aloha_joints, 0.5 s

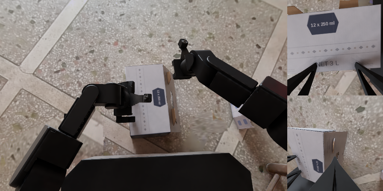R joints -49 22 74 -67 -82 -30 58, 488 -106 186, 4 26 -96, 11 -96 -26, 0. L joints 26 -19 -39 75 21 -62 -60, 380 72 172, 1 -36 -93, -100 3 -2, 99. Camera 226 64 950, 23 -5 -97, -5 -100 4
[0.460, -0.331, -0.674, 1.302, 0.374, -1.078, -1.042, 0.99, -0.851, 0.379, 1.286, -1.175, -1.439, -0.530, 1.016, 0.00]

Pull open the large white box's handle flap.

[0.450, -0.324, -0.684, 1.294, 0.371, -1.075, -1.050, 1.00, -0.908, 0.308, 1.344, -1.113, -1.385, -0.485, 1.030, 0.00]
